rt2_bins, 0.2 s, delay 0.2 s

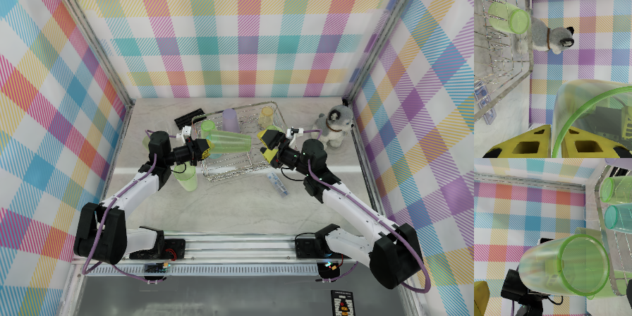R 292 -77 279, 60 79 -12, 4 -18 -98, 91. L 309 97 235, 39 -90 -17, 4 -17 98, 6. Camera -161 -1 960, 50 1 -86, 0 -100 -1

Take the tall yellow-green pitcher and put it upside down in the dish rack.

0 128 126 125 129 133 126 2 126 124 123 128 134 123 255
